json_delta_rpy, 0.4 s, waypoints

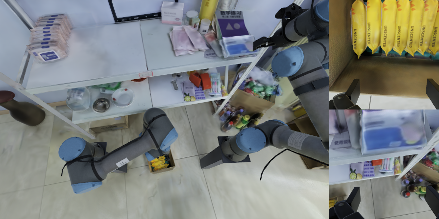R 378 -493 1180, 49 -1 -87, -1 -100 1, 87. L 80 -19 283, 1 0 -100, 95 30 1, 88. Camera -180 -3 1691, 45 -2 -89, -5 -100 0

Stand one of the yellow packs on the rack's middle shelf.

{"left": {"position": {"x": -6.5, "y": -2.8, "z": -121.5}, "rotation": {"roll": 0.1, "pitch": 0.3, "yaw": -3.8}}}
